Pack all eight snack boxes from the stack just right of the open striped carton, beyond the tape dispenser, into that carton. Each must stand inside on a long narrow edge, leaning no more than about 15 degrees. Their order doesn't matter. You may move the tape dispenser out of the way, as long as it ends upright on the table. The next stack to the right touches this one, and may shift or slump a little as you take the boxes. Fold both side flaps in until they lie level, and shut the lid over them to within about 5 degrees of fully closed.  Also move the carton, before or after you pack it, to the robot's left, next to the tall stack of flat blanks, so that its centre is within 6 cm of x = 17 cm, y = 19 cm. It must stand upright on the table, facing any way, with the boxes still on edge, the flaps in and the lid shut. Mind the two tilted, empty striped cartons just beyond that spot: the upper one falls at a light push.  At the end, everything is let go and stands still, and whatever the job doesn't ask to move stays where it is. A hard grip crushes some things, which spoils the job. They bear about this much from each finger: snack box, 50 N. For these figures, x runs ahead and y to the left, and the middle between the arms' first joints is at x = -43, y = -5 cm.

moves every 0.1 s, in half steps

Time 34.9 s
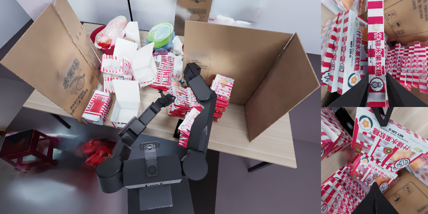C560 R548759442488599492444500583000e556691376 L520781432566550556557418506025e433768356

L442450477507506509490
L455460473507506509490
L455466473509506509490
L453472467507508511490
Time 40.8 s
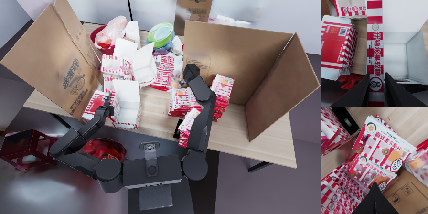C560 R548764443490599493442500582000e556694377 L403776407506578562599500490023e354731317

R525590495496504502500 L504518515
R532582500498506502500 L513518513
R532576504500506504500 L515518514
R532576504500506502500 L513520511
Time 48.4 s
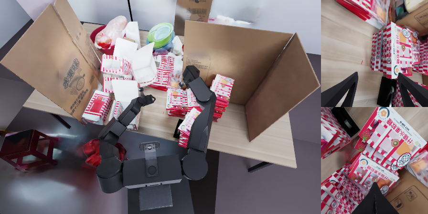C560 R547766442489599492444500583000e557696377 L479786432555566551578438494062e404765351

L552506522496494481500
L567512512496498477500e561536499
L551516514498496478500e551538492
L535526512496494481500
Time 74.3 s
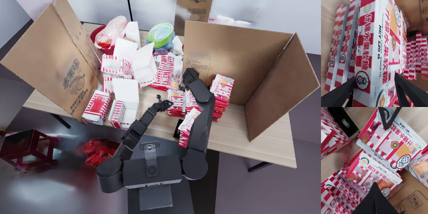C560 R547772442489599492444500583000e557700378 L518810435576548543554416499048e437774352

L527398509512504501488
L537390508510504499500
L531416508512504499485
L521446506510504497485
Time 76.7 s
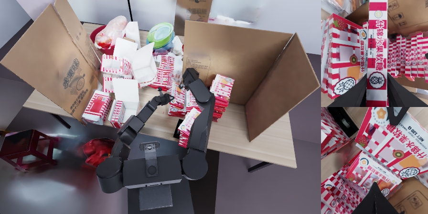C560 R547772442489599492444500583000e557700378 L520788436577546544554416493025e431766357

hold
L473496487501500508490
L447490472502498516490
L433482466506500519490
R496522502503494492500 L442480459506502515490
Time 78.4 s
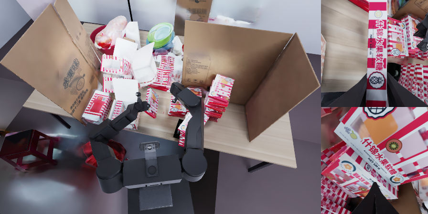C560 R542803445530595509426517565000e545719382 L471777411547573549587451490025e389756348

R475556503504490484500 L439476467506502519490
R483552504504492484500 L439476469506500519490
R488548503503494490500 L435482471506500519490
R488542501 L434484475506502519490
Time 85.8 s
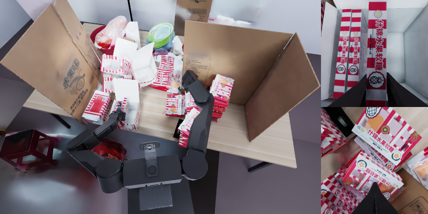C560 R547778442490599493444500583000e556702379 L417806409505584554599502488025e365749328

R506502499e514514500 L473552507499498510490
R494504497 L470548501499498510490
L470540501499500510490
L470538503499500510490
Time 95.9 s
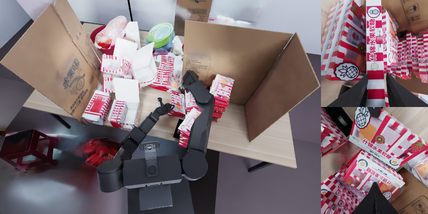C560 R548779442489599493444500583000e558703379 L521802425572544554554416497026e434783344

L500498500502502502485e489488513
L500498500502500502492e487486513
L495498506506502505492
L469470511504500504492
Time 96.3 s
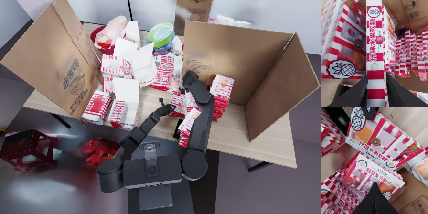C560 R548779442489599493444500583000e558703379 L523802424573544552553415497026e433782345

L451446511503498506490
L436430501509500511490
L431434490511502513490
L437442485512502515490
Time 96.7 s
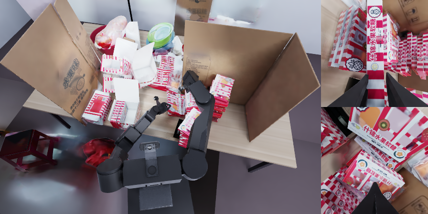C560 R548779442489599493444500583000e558703379 L511795422568551553560420499025e424780346

L438450481512502517490
L438452477512504519490
L430452476514504522490
L451462486513504513490
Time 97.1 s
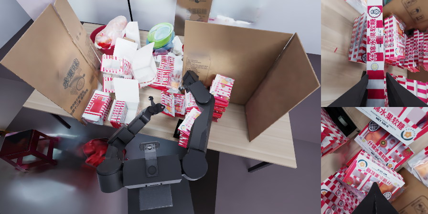C560 R548779442489599493444500583000e558703379 L500790417562557553569428496025e413777346

L453462485511504513490
L444466480508502519490
L430456478512502521490
L447462490512502515490
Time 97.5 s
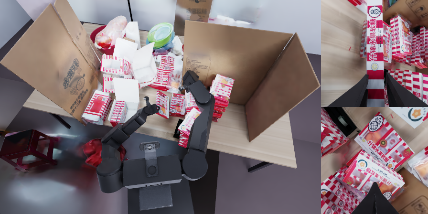C560 R548779442489599493444500583000e558703379 L489787413556563554577436494025e404772346

L451464486510502515490
L444468476508502519490
L430458474512504521490
L443466488510502515490
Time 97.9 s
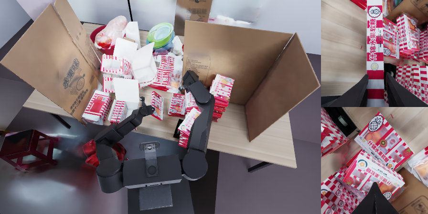C560 R548779442489599493444500583000e558703379 L479783409550568554583445492025e395766346

L447466486510502515490
L444470476508502519490
L430460474509502523490
L443466490508500517490
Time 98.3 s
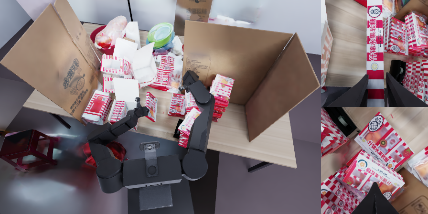C560 R548779442489599493444500583000e558703379 L469779404542572555589456491025e387759345

L449468486510502515490e461468488
L442472477508502519490e456466483
L429472470506502521490
L443472488508500515490
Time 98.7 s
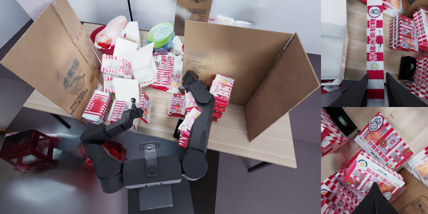C560 R548779442489599493444500583000e558703379 L459776400534576556593466489025e379752342

L445474492510500515490
L435482489510500519490
L419480487509500523490
L410488494509498523490
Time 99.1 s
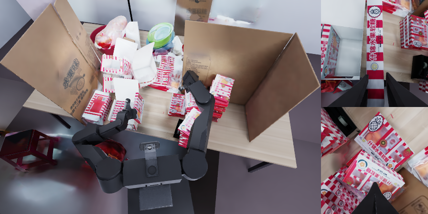C560 R548779442489599493444500583000e558703379 L447774398525577559597478487025e371745338

L417492501512498521490
L421500501510498519490
L444498500507498513490
L449496504507496511490e477492471
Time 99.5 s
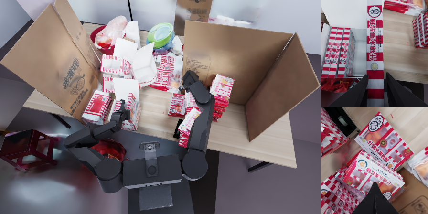C560 R548779442489599493444500583000e558703379 L436775398517577562598489487025e364740331

L457496505509498511490e481494474
L451504505505496511490
L452510501503496510490
L460510502501496508490
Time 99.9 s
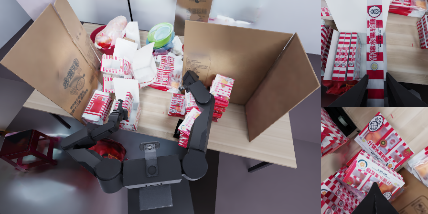C560 R548779442489599493444500583000e558703379 L431774399514575565599494485025e362739328

L462510502501494506490
L464510502501494506490
L464512502501496508490
L466510502501496508490
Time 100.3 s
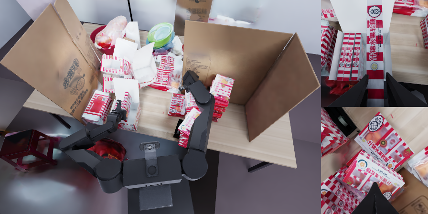C560 R548779442489599493444500583000e558703379 L428774399512574566599497485025e361738326

L464510502501494506490
L470508503501494506490
L474508501500496504490
L482508500
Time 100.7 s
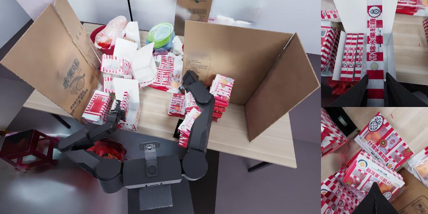C560 R548779442489599493444500583000e558703379 L426775399511574566599498485025e360738325

L480508502500494504490
L480508500500494504490
L484506500
L486504500
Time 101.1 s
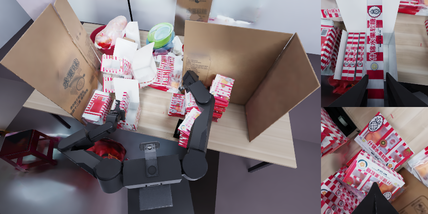C560 R548779442489599493444500583000e558703379 L424775399509574566599499487025e360738325

L488504501
L496502500
L498502500
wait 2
R497528508507492491500 L497510506498502500490
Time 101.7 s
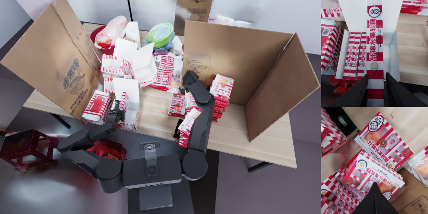C560 R548779443491599494444500583000e558704379 L424776399509574567599500487025e360738325

R492558517514486479500 L495520509
R481560504508486487500 L491520507496500500490
R470564503508484487500 L493522505
R472560517514482479500 L495520509498502500490
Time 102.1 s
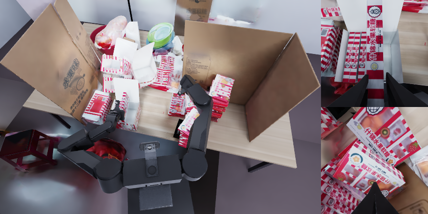C560 R549790446505600504438500578000e557710380 L423779401509575566599500485025e360739324

R471550511510484487500 L495520506
R467560506510484487500 L498520504
R478562516516484480500 L504522504
R475552507510486485500 L504520502
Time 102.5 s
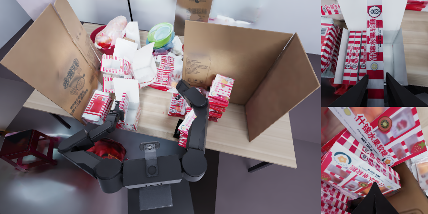C560 R547801449517597514431502572000e554718381 L421783402509575566599501486025e360740324

R467560504508484487500 L506522501
R476560519514482479500 L508524499
R479552510510488485500 L508524499
R491560507505494491500 L511514493
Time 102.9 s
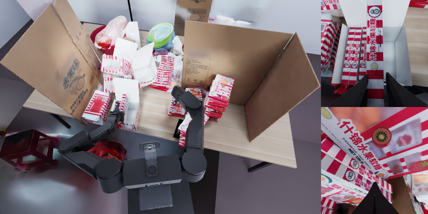C560 R542812451525594524423504564000e548726381 L420787402508575565599501487025e360741323

R512558519509496491500 L511504491
R534546516507500491500 L514512498492504497490
R542536505501502494500 L515524506488504499490
R549510508 L511536513486502500490
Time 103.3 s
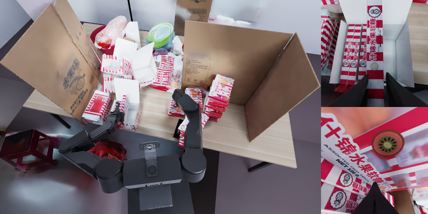C560 R545820453527592527421505562000e545733381 L420790402508578562599501486025e360742324

R556496506500504496500 L514546516488502501490
R552498502 L513554513492500501490e520530516
R568494502503504494500 L507558511494500501490e519536510
R552494482503504494500 L503566506496500504490
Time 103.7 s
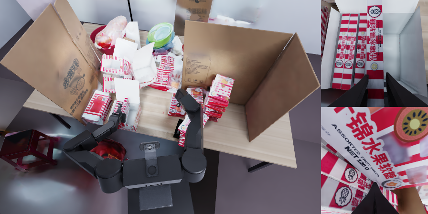C560 R552821453528592528422505562000e549732380 L420801404506582558599503486025e363746326

R531496461 L497560510497500506490
R504498450 L493550509497502506490
R500498450 L489544507497500506490
R500508468 L483540506499498506490
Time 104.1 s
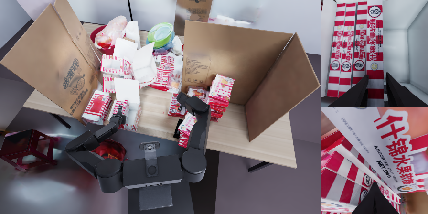C560 R554821445530591528422506562000e559731379 L417809405503582557599507485025e364749326

R502516486 L481540508499500506490
R502520496 L487536505498500500490
R502526496 L494530503496498496490
R494518501 L500528502497498492490
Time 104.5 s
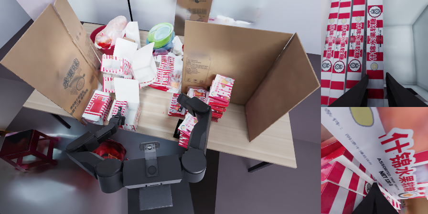C560 R553823444528592528421505562000e560732378 L414816406503582557598507484025e365751325

R482510502 L502526502497498490490
R470508503 L504516502497498494490
R459506504 L506510501
R453504503 L508510501498498498514
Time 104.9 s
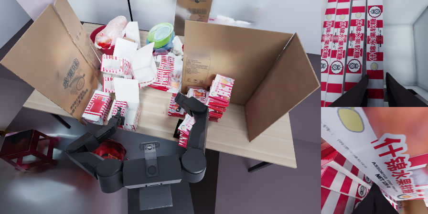C560 R549824445530591528422507562000e556733379 L413817406505582557599505485026e365752325

R454506501 L508510499
R458506501 L508510499
R460506502 L506508499498500498493
R458506501 L504496498498500498491
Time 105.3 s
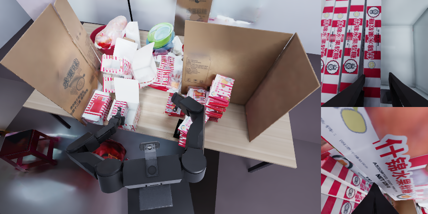C560 R543823445530591528422507562000e552734380 L414818406505582556599504485031e365752325

R454506501 L504482498498500498494
R468506500 L506466503
R482506500 L507456507
R502478496 L509436507504504498500e489484495
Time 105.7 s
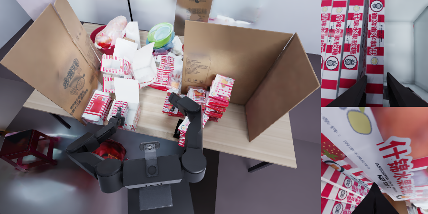C560 R538824445530591527422507562000e549733380 L414817405505585553599503486028e365752325

R508448497498504502500 L507416511506504499500e485476492
R508426501495506511500 L522396519511504495535
R521412510494512517500 L536390520507504491535
R527426507492514519500 L563414531508506483523
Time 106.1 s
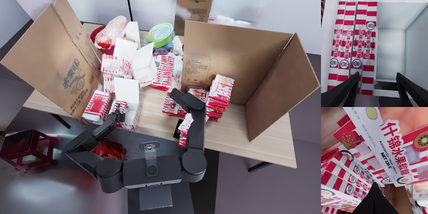C560 R539812444523595520425505566000e553726381 L416804407507585553599499487059e364749326

R522444500490512517500e520448498 L578446539508506479505
R518450500490512515500e510454499 L591476536502506478500
R525446507491512511500 L588482540500504478500
R532448506490514513500 L574480542502502478500e543532533
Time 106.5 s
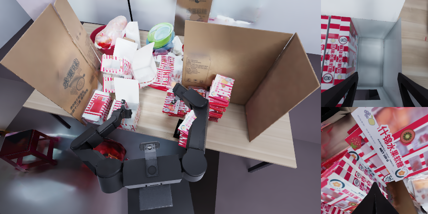C560 R538804442511599509429502570000e555718380 L431801412521583552598484485062e370753332

R541448509493516511500 L570480544502500478500e543532531
R539464508497514508500 L549488528502500484500
R535462510497514508500 L552500520498502486500
R528460501490514513500 L560500523498502482500
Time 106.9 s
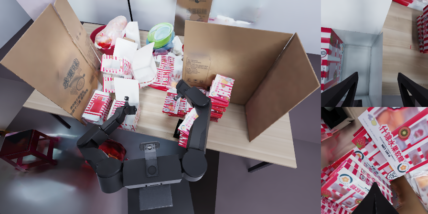C560 R541798441502600501433501575000e557714380 L441799418530580552595473486062e376757336

R533448508491516511500 L577494535498502478500
R535456514497514506500 L560494521500502486500
R535460512497514506500 L552496524500500486500
R528458503493514511500 L557494527498502482500
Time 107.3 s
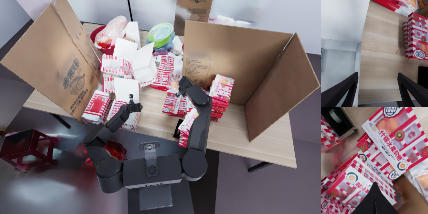C560 R543791441493600494438501579000e556710380 L452799423540577551591462486062e383761341

R537448508493516511500 L573496534498502478500
R535458512497514506500 L558494521500502484500e542524517
R533478514502510496500 L552496520498500486500e543524515
R519492508 L557496527498500482500
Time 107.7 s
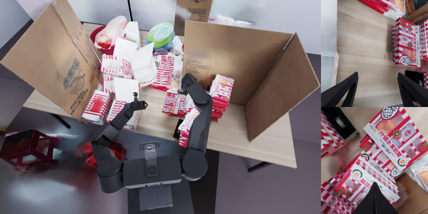C560 R545786441488599491443501582000e556707380 L463799428549572549586451486062e392765344

R515494506 L573496534498502478500
R513494508e510502497 L556492520500502486500
R509494505e510504497 L548502519498500484500
R496498502501502506500 L555504526498500478500
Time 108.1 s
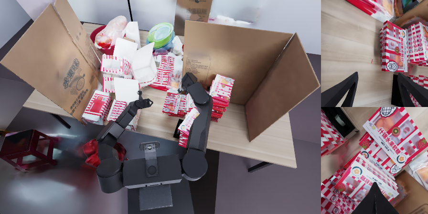C560 R546785442489599492444500583000e556707380 L474800433558566548579440485062e400768348

R508504499 L562512525496498477500
R510504497 L571524514495502475500
R504504498 L559530511495502473500
L541538513494498477500e549528497
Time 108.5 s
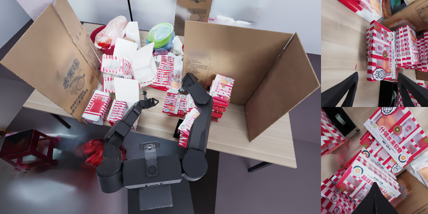C560 R547785442489599492444501583000e557708379 L486804436570555545567427486062e410771349

L521524506497498488500e531520495
L520516504497498490500
L523508507501500488500
L528510505499500488500
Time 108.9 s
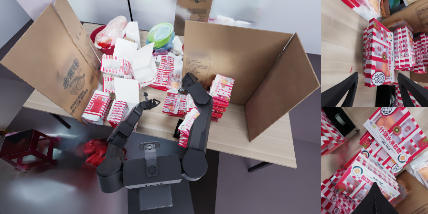C560 R547785442489599492444500583000e557708379 L490809437574550545561422488062e415774349

L526514501497502490500
L520508502499500490500
L514506504499500492500
L518502502499500492500
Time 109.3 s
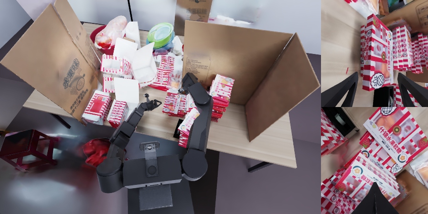C560 R547785442489599492444500583000e557708379 L492812437576547544557418489062e418775349

L520504502499500492500
L522500500501502492500
L514500502
L508496501
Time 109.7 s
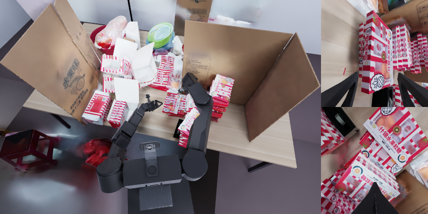C560 R547785442489599492444500583000e557708379 L494813437578545544554417489062e420776349

L506490503
L508488501
L508488501
L508488501
L508488501
L508490501
L506492501
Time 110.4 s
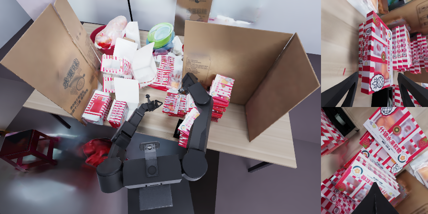C560 R547785442489599492444500583000e557708379 L495813437578545544554416489062e420776349

L504494500
L502496502
L502496502
hold
